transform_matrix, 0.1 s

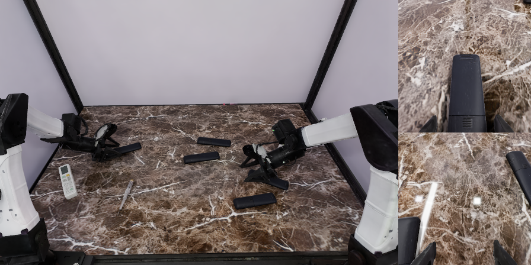R 294 -159 49, -11 82 -56, 99 12 -2, 57. L 417 334 15, 34 -74 -58, -91 -42 0, 57. Camera -174 -20 663, 73 3 -68, 4 -100 -1
right matrix: -0.053 0.992 -0.114 0.294 0.558 0.124 0.821 -0.159 0.828 -0.020 -0.560 0.049; gripper: 0.057
left matrix: 0.245 -0.908 0.341 0.417 -0.524 -0.420 -0.741 0.334 0.816 0.003 -0.578 0.015; gripper: 0.057

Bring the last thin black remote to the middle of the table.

right matrix: -0.054 0.992 -0.113 0.294 0.557 0.123 0.821 -0.159 0.829 -0.019 -0.559 0.049; gripper: 0.058
left matrix: 0.244 -0.908 0.341 0.417 -0.524 -0.420 -0.741 0.334 0.816 0.002 -0.578 0.015; gripper: 0.054
